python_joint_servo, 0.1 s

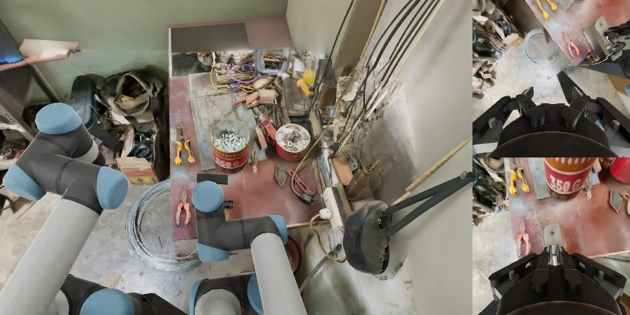R joints -180 -118 152 -141 -91 9, 297 -81 125, 30 -2 -95, -16 -99 -3, 16. L joints -203 -116 117 -88 -91 18, 322 211 303, -4 0 -100, -66 -75 3, 85. Camera -108 -106 1098, 51 -6 -86, -12 -99 0
right.servo_j([-3.148, -2.059, 2.650, -2.469, -1.587, 0.158])
right.gripper.move(0.016)
left.servo_j([-3.548, -2.024, 2.035, -1.543, -1.589, 0.315])
left.gripper.move(0.085)

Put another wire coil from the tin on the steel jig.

right.servo_j([-3.171, -2.089, 2.545, -2.326, -1.577, 0.127])
